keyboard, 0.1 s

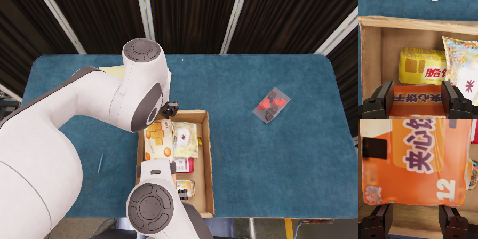R -39 674 -2, 0 100 5, 99 0 12, 44. L -63 672 236, 1 100 -7, 99 0 11, 44. Camera 876, 1 94 33, 100 -1 0

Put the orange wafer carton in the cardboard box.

R> a2 s1 L> a2 s2
